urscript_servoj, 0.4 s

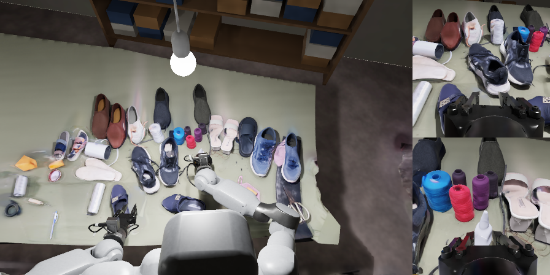R joints -28 72 -35 78 71 -21 51, 602 -11 65, 71 7 -70, 9 -100 0, 31. L joints 0 5 92 -137 -72 -12 -41, 322 299 197, 74 -5 -67, -7 -100 0, 33. Camera 3 -39 1446, 45 0 -89, -5 -100 -2
servoj([-0.4886, 1.2582, -0.6132, 1.3698, 1.2374, -0.3691, 0.8841]) # right
rq_move(166) # right
servoj([0.0082, 0.0854, 1.6143, -2.3826, -1.2631, -0.2058, -0.7096]) # left
rq_move(159) # left

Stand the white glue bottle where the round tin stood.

servoj([-0.4955, 1.2772, -0.6321, 1.3039, 1.2114, -0.3312, 0.8409]) # right
rq_move(255) # right
rq_move(157) # left
